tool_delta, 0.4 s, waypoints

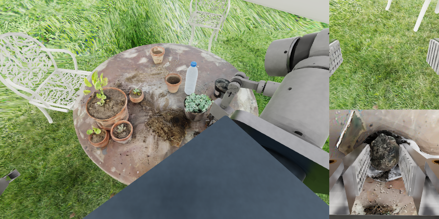R 292 795 443, 0 100 0, 61 0 -79, 30. L -723 775 159, -45 68 58, 80 1 61, 81. Base. Head -36 54. Camera 817, 1 82 57, 100 -1 0

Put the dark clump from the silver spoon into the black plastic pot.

R499501489500500499513 B500500500 E500499
